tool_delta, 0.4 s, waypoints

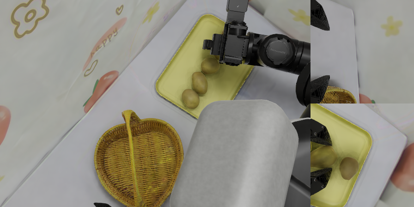R 192 1083 399, 4 94 33, 99 1 -14, 49. L -191 1011 -76, -59 56 57, 70 2 71, 92. Camera 1116, 0 98 21, 100 0 0

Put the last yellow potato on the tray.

R500501509500500500513
